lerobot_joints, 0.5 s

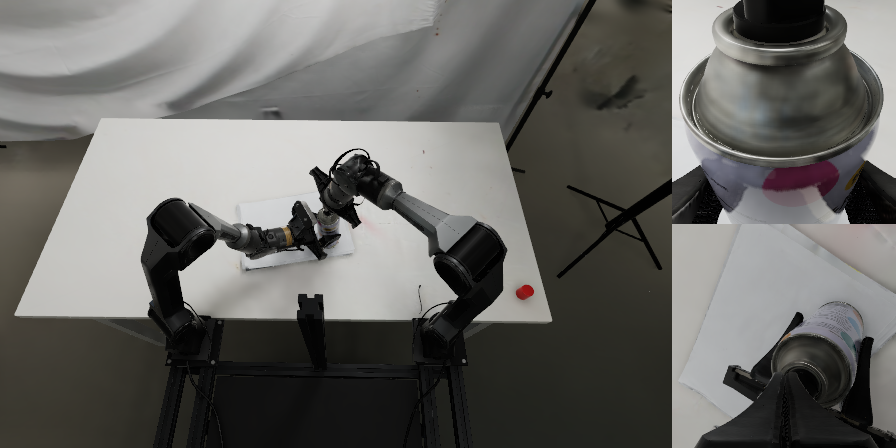R joints 48 95 -76 -1 56 91, 280 -33 176, 25 23 -94, -69 -64 -34, 0. L joints -41 111 -35 24 -47 -12, 274 -36 70, 44 -79 -43, -87 -49 2, 60. Camera -177 -47 928, 47 -1 -88, 1 -100 1
{"right_j1.pos": 47.9, "right_j2.pos": 95.3, "right_j3.pos": -76.0, "right_j4.pos": -0.7, "right_j5.pos": 56.2, "right_j6.pos": 91.3, "right_grip.pos": 0, "left_j1.pos": -40.9, "left_j2.pos": 110.8, "left_j3.pos": -35.1, "left_j4.pos": 24.4, "left_j5.pos": -47.3, "left_j6.pos": -11.8, "left_grip.pos": 61}

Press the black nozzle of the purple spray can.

{"right_j1.pos": 47.9, "right_j2.pos": 95.4, "right_j3.pos": -75.8, "right_j4.pos": -0.7, "right_j5.pos": 56.2, "right_j6.pos": 91.3, "right_grip.pos": 0, "left_j1.pos": -40.6, "left_j2.pos": 111.4, "left_j3.pos": -34.7, "left_j4.pos": 24.3, "left_j5.pos": -49.2, "left_j6.pos": -10.4, "left_grip.pos": 20}
